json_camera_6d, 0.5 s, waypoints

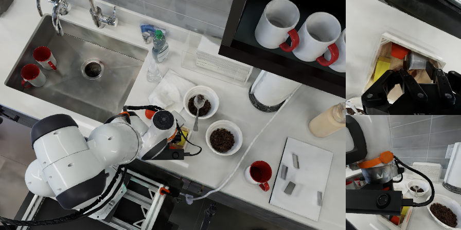R -38 116 1372, -2 30 95, -100 -1 -2, 42. Camera 1401, 0 -29 -96
{"arm": {"position": [-0.038, 0.116, 1.372], "rotation": [-0.005, 0.953, -0.304, -1.000, -0.012, -0.020], "gripper": 0.042}}

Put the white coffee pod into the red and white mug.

{"arm": {"position": [-0.018, 0.111, 1.378], "rotation": [0.002, 0.952, -0.305, -1.000, -0.005, -0.021], "gripper": 0.042}}
